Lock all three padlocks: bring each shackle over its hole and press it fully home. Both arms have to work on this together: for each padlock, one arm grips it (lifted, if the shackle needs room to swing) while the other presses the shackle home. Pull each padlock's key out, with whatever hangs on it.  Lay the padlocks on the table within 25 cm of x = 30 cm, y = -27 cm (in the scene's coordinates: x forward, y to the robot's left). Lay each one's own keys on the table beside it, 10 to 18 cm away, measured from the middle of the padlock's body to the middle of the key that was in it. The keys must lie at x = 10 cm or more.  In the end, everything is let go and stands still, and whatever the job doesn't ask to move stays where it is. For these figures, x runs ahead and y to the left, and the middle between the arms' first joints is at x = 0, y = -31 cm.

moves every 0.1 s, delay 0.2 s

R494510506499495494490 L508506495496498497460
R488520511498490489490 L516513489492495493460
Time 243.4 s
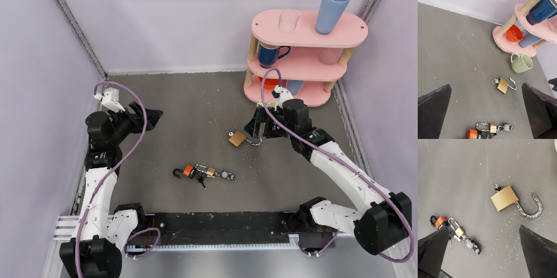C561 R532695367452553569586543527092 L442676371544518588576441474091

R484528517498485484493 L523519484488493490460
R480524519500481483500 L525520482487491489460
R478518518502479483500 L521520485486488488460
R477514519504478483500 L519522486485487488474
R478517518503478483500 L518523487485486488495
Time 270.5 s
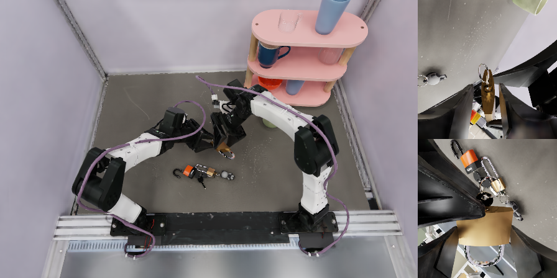C561 R500712356443580483574559533066 L494715363572560533543423547033

hold
hold
hold
L499500500500501501466
L499500500500501501466
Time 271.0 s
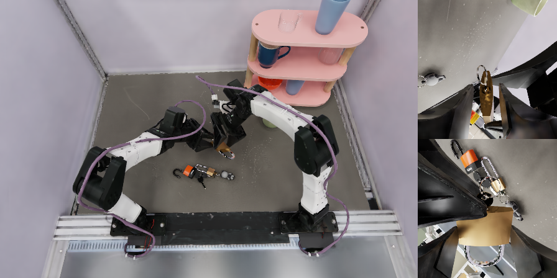C561 R500712356443580483574559533066 L494715364572560533542423548033

L499501500500501501478
hold
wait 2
L497502503499501503499
L494503506497502505499
L490505512498501504499
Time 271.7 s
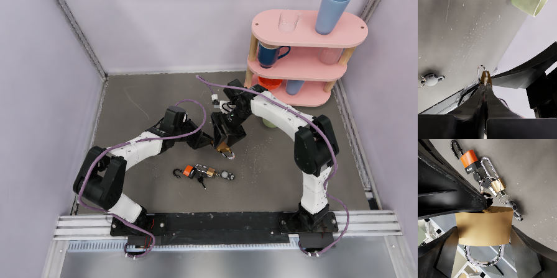C561 R500712356443580483574559533066 L494715364572561533543423548001

L486507516499501503499
R499500498 L480509523
R500500496 L475511529
R514505496504499495490 L472507527501498507499
R528510495509498491490 L470502523501496513499
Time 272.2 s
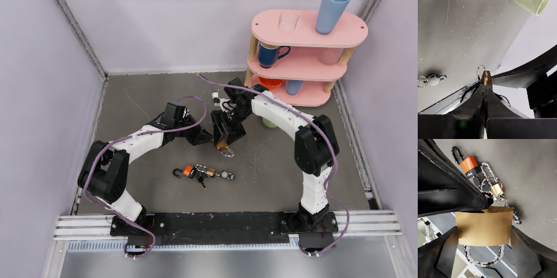C561 R499712359442580487573559534066 L494714367574562527546425547001

R541516494512498487490 L477507525502495518499
R550521499517499483490 L488512522502497519499
R550526508521500483490 L501523517501499519499
R548527517524500483490 L505532512499500520499
R545529522526501484490 L509534506499501520499
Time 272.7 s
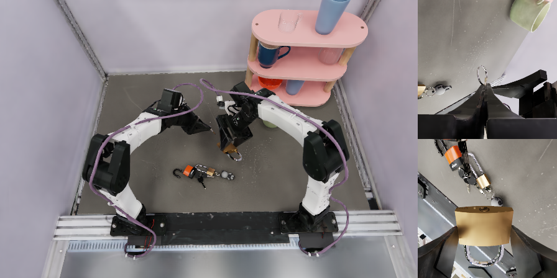C561 R508713355449586493576549542066 L489713378566568531554428544001

R542528525528500485490 L509531507501501519499
R539531527529501485490 L506530507502500519499
R538532528529501485490 L503531506503500519499
R531535529530501485490 L501532502502500519499
R525534530529501486490 L499531499502500517499
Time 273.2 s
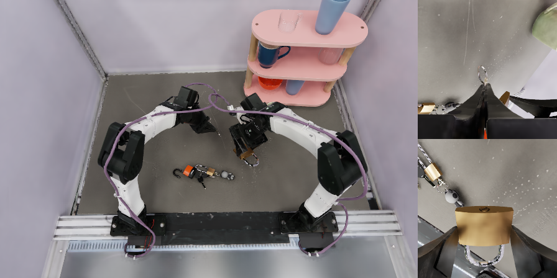C561 R523723355463592511581526553066 L495723382553580529568440542001

R517527529526502489490 L496525498502499514499
R509522528519502491490 L495523498500499511499
R503517526513502494490 L494521498499499509499
R501516523509502495490 L495521498497499507499
R503520519506502494490 L496519496497499506499
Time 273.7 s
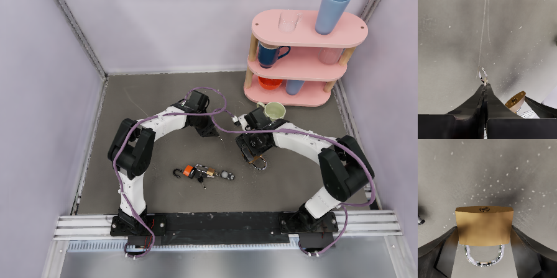C561 R531734357474593527582506557066 L496732381541586529577450539001

R505521516504502493490 L497515496498500505499
R505518515505502493490 L498512496498500504499
R504516516505503494490 L498512496498500504499
R503513517506503495490 L498511497498500504499
R503513517506502495490 L498511496498500504499
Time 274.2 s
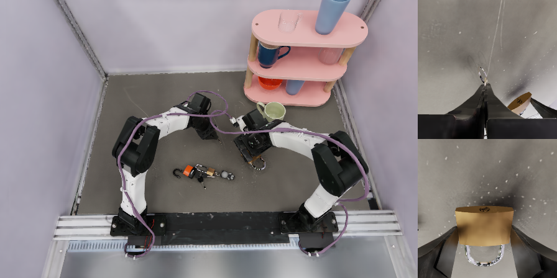C561 R531738358476594525582505558066 L496738381538589526579454541001

R503512517506502495490 L498510496498500504499
R502510517507502495490 L498508496499500504499
R502508518507502496490 L497507497499499503499
R502506518507503496490 L497505497499499503499
R502506518508502496490 L497505497500499503499
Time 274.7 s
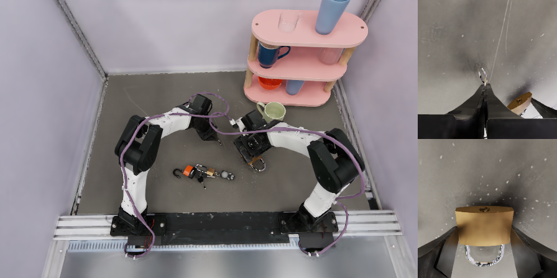C561 R531741358478595523582505558066 L496740380537590524580456541001

R502506518507502496490 L497505497500499503499
R502505518507502496490 L496505497500499503499
R502504516507502497490 L497504497
R502501513506502498490 L496504497
R501499510505501499490 L497504497
R501499505503501499490 L497503497
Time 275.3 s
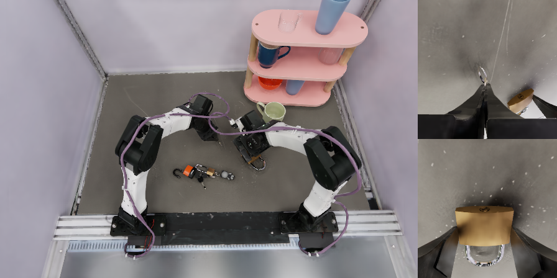C561 R531742361480595526582501557066 L496741380535590525580457541001

L498503496
L498503496
R500501498 L498503496
R500501497 L499502497
R500501497 L498502498
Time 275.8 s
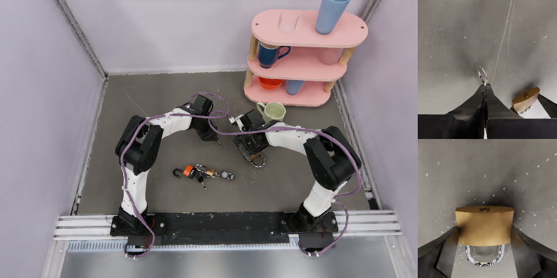C561 R532742363482593530583498556066 L496741380535590526581457541001

R500501497 L498501498
R500501498 L498501499
R500501498
R500501498 L501497503
R500501498 L501497503
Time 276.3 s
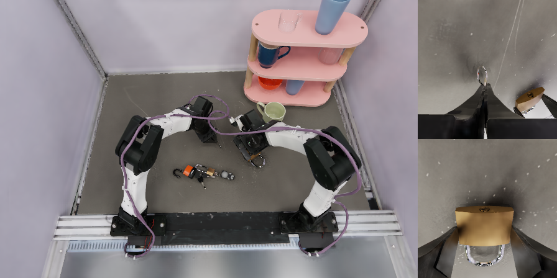C561 R531742363482593530583498556066 L495742379534591524581459541001

R500501498499500500521 L501497503500500499523
R501501498499500500521 L501497503500500500523
R501501498499500500520 L501497503500500500520
R501501498 L502497503
L502496505
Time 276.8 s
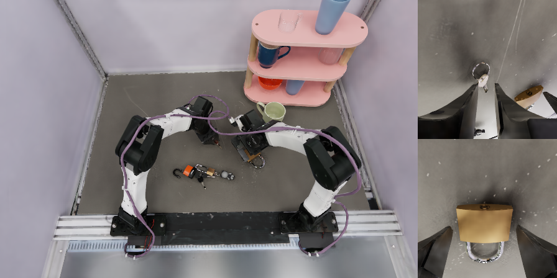C561 R531742363482593530583498556085 L495742379534591523581459542022

R501501498 L502496505
R501501498 L502498504
R500486499504500503500 L501485501504500497500
R500470499508500506500 L500472500506500496500
R500467499507503509500 L499466499509507497500
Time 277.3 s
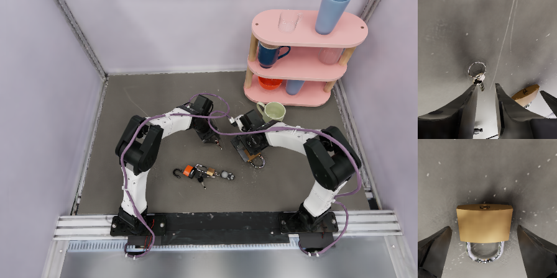C561 R531742363482593530583498556086 L496741380534591524581458541023

R501472497504507511500 L498462497512515498500
R503487494499510511500 L495465493513522500500
R504497491495512511500 L494470489513527501500
R505497491494513512500 L492474485512529502536
R503492494496513513500 L491474484513530502536
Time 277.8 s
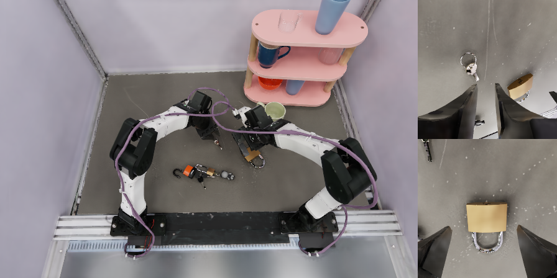C561 R530730364473587540585502552086 L495733380537588528584455529023

R501489495496513514500 L489474483513531501526
R501490494496513514500 L488477481513531501500
R501491494496513515500 L486481479513531502500
R501492494496514515500 L484486477512531502500
R500491495497514515460 L483490476512531503500
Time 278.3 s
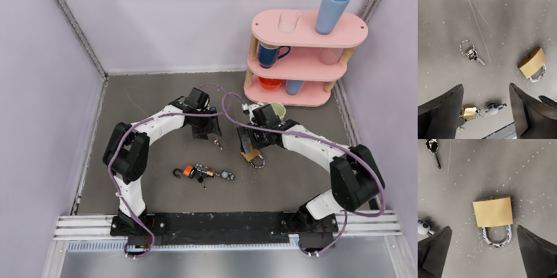C561 R530726363467584542591516539086 L493726376544586527590456494059

R499490496497513515460 L483491476512531502500
R498490496497513515460 L482491477512531502500
R499490497497513515460 L483491476512531502500
R499490496497513515464 L483492477512531502500
R499490496497513515480 L483494476512531502500
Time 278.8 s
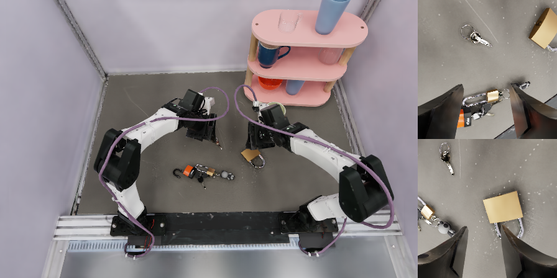C561 R530721362461580546592531524035 L489723370548585523584464460059

R499490496497514515500 L483495475511531501500
R499490497497514515500 L483496475511531501500
R499491497497514515500 L483496475511531501500
R499491497498513515500 L484497475511531501500
R499491496498513515500 L484498475511531501500
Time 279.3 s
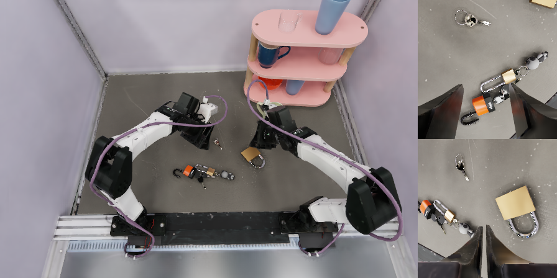C561 R530716361456574551588546509005 L483721364551584517567474431059

R499490496498513515500 L484499475511531501500
R499490497498514515500 L484501475511531501500
R499490497498514515500 L484502475511531501500
R499491497497514515500 L484503474511531501500
R499492497497514515500 L484504474510532501500
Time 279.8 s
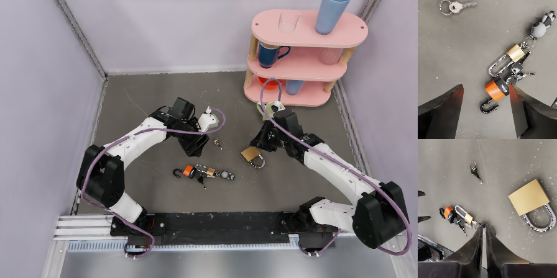C561 R529710359453567557580560496005 L478720357552585512541487410059

R499492497497514514500 L485504474510532501500
R499493497498514514500 L486506475510531501500
R499493497498514513500 L486508474510531501500
R499493497498514513500 L486509474510531501500
R500493497498515513500 L487511475509531501500
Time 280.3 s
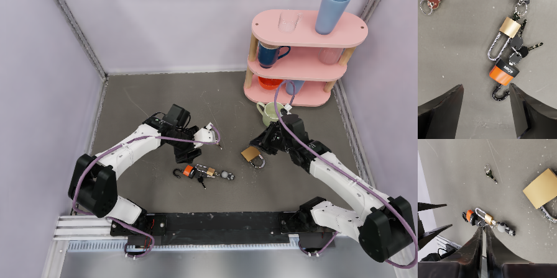C561 R528705356451561562567572483005 L473721351550586506509501400059

R500494497498515513500 L488513476509531501500
R500495497498515513500 L490516477509531501500
R501496499498514512500 L492517479508529501500
R501498501498513509500 L495514483506524500500
R502500502499511507500 L499512489504518500500
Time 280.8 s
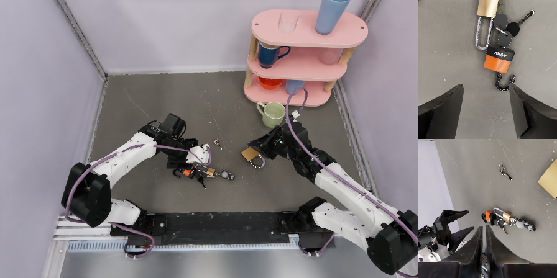C561 R527701353451554568552581473005 L468724346547588501477513404059

R502502503499509506500 L502511493501513500500
R503503502499509505500 L504512494499509500500
R503503502499508504500 L505513495498508501500
R502502501500508504500 L506513497498507501500
R502504502500507503500 L507510498499506500500
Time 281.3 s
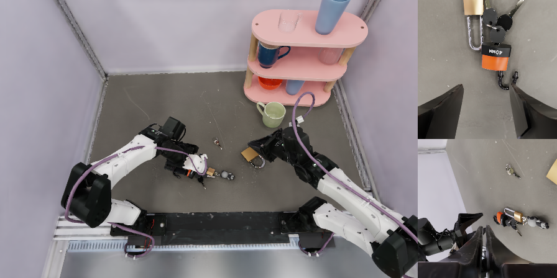C561 R527698352452551572542585468005 L467727345545589497462517409059

R503506503499506502500 L506505499500505499500
R503507504499504501500 L506502499501504498500
R503507504500504500500 L505500499501504498500
R503507504500503500500 L505500499501504498500
R503507504500503499500 L505500498501504498500
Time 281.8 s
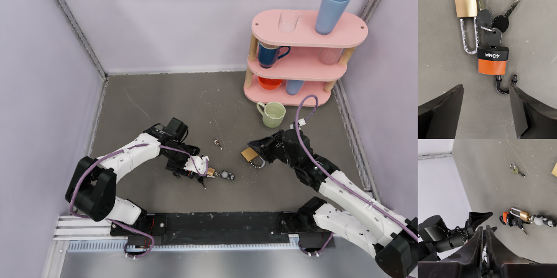C561 R527697351453549574537586466005 L468730344544590494459514410059

R502506503 L505500498501503498500
R501502503 L504500498
R501500502 L502501498
L501501497
L500501497
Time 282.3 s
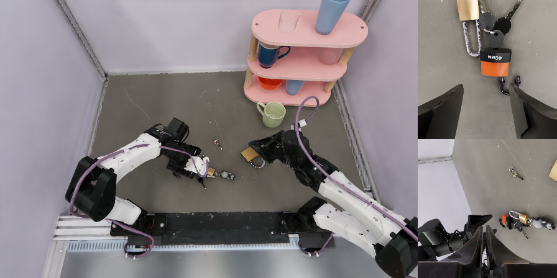C561 R528698352455549575536586465005 L469730345544590495456516412059

L500501497
L499501497
L499501497
L499502497
L498502498
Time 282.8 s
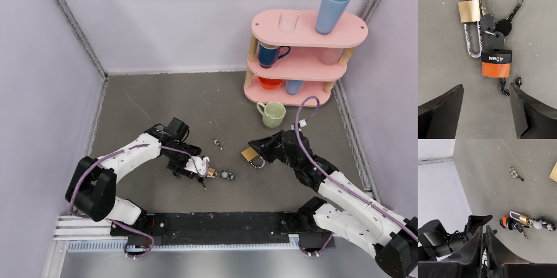C561 R528698352456549575536587465005 L469730345545589495456517412059

L498502498
hold
hold
hold
hold
